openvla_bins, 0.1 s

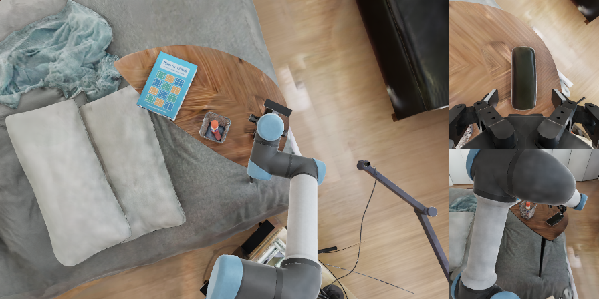R 156 -86 1294, 9 -8 99, 90 43 -5, 82. Camera 1361, 0 -11 -99

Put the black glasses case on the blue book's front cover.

128 127 133 128 128 128 245
